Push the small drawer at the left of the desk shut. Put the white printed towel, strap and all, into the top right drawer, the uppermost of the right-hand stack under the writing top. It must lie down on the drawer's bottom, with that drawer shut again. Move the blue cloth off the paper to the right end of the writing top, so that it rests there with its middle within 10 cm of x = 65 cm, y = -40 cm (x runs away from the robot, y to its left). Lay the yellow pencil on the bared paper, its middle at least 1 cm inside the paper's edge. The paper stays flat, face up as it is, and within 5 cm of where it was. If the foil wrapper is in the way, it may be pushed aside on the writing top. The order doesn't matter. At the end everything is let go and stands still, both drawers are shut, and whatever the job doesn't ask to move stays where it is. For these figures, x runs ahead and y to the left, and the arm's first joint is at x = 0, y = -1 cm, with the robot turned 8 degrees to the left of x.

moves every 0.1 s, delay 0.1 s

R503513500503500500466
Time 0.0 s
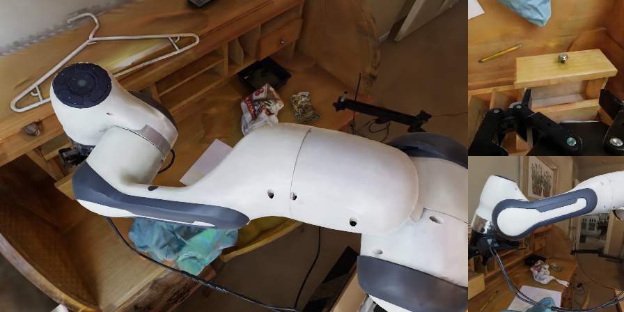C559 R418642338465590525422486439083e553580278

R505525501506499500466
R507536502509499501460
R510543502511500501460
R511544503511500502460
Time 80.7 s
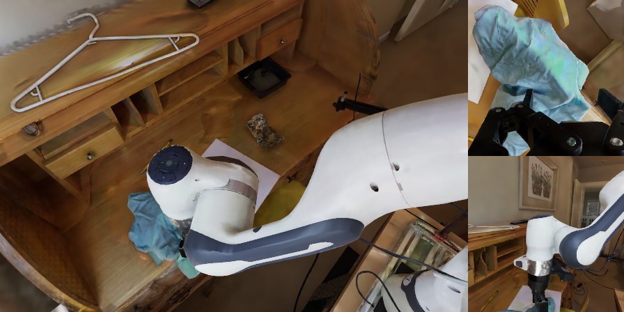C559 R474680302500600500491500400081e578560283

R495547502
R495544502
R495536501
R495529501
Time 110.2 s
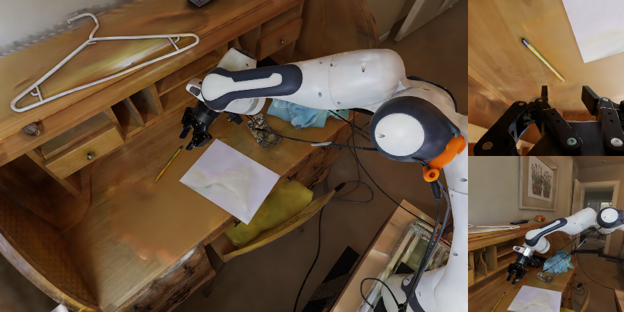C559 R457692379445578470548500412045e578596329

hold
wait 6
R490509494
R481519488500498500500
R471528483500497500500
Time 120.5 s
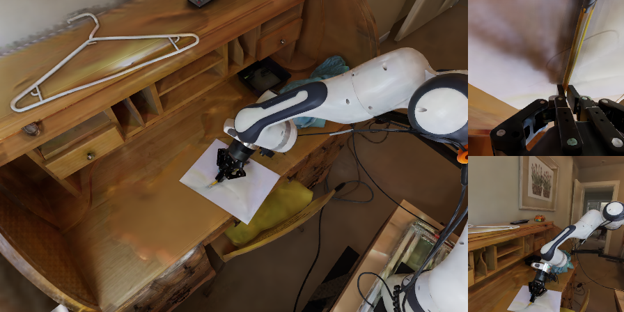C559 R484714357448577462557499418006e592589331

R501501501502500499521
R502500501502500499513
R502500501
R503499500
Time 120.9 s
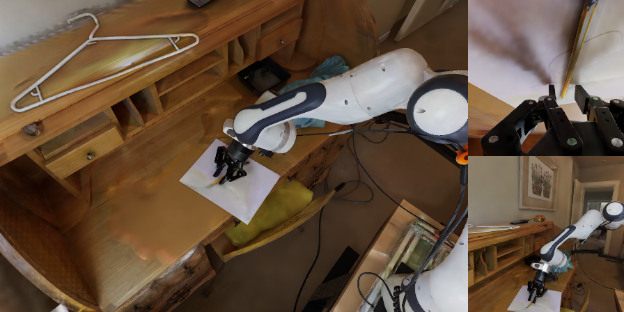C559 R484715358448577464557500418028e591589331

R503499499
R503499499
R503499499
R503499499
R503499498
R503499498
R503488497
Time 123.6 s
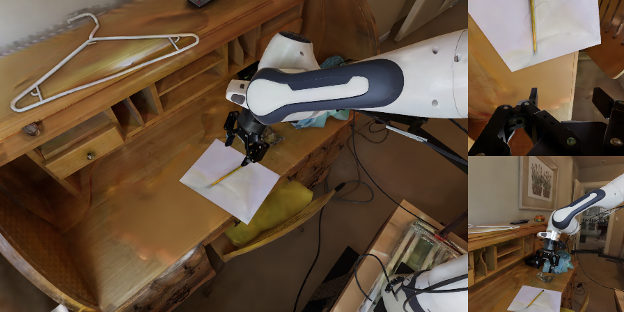C559 R498667351466591476557500418070e598556293

R496498502
R497498502
R498498502
hold
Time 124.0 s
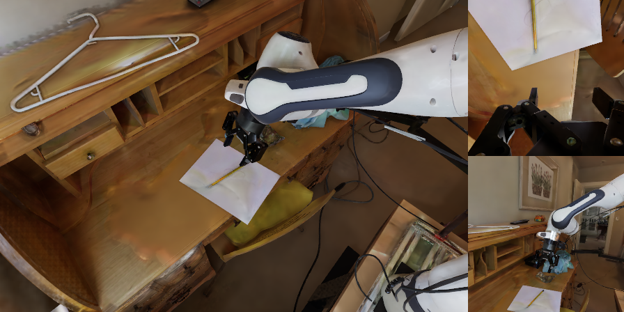C559 R497666351465591476557500418070e598556294

hold
hold
hold
hold
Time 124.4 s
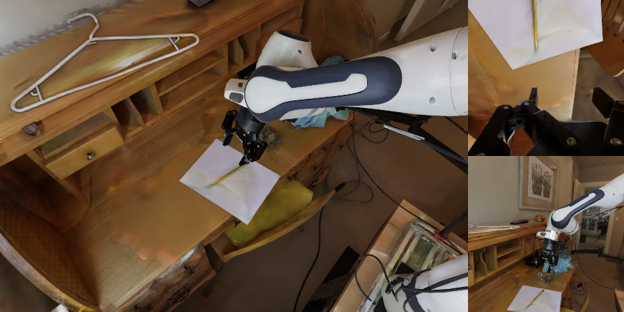C559 R497666352465590475558500418070e598556294

hold
hold
hold
hold
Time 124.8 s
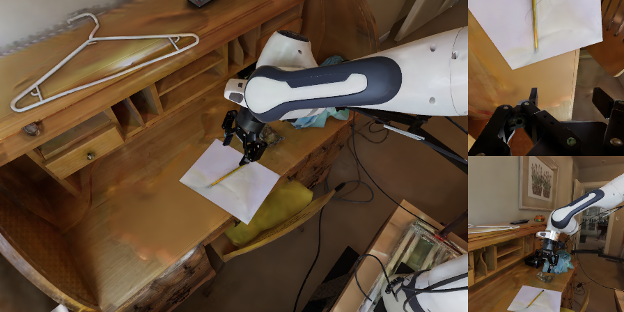C559 R497666352465590475558500418070e598556294

hold
hold
hold
hold
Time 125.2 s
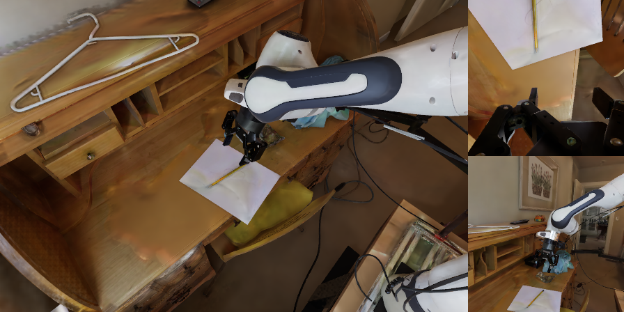C559 R497666352465590475558500418070e598556294

hold
hold
hold
hold
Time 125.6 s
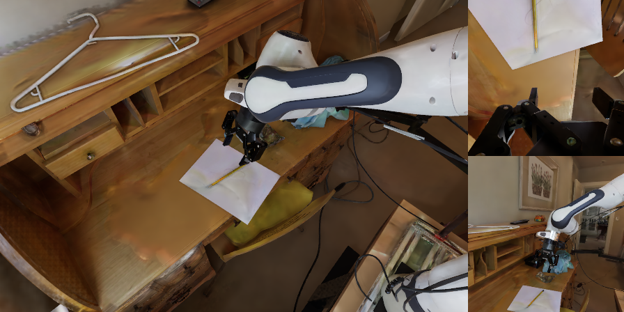C559 R497666352465590475558500418070e598556294

done
